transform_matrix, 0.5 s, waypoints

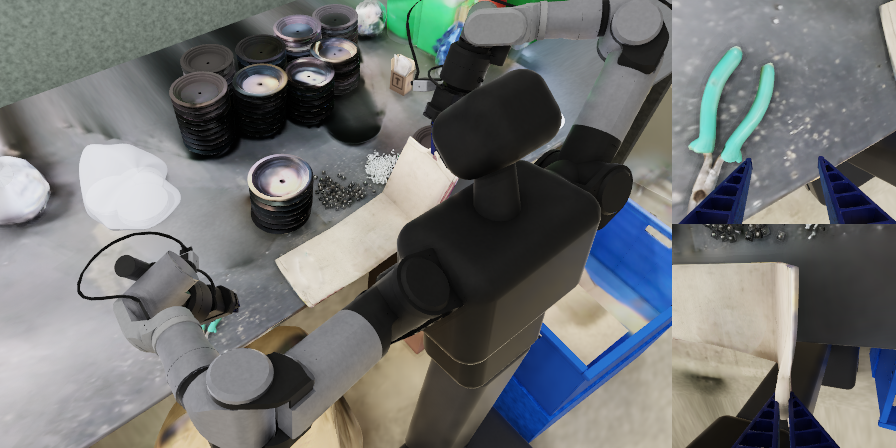R 288 -162 202, 0 34 -94, -1 -94 -34, 9. L 290 408 60, 24 -38 -89, -36 -89 28, 50. Camera -265 529 987, 51 -38 -78, -60 -80 0
right matrix: 1.000 -0.014 0.001 0.288 -0.014 -0.940 0.340 -0.162 -0.003 -0.340 -0.940 0.202; gripper: 0.009
left matrix: 0.900 -0.364 0.241 0.290 -0.258 -0.888 -0.380 0.408 0.353 0.280 -0.893 0.060; gripper: 0.050

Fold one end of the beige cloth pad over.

right matrix: 1.000 -0.010 0.002 0.287 -0.010 -0.940 0.341 -0.140 -0.001 -0.341 -0.940 0.225; gripper: 0.000
left matrix: 0.906 -0.320 0.277 0.285 -0.189 -0.892 -0.411 0.404 0.378 0.320 -0.868 0.061
